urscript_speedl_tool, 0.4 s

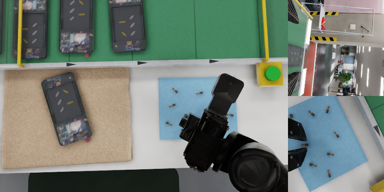R 112 819 24, 7 98 16, 90 1 -43, 16. L -566 675 144, -11 4 99, 99 -8 11, 95. Camera 840, -2 99 12, 100 3 0

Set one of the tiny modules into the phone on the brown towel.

speedl(in_tool([-0.002, 0.000, 0.010, -0.01, 0.00, 0.00]), a=5) # right
rq_move(214) # right
speedl(in_tool([0.000, 0.000, 0.000, 0.00, 0.00, 0.00]), a=5) # left
rq_move(0) # left
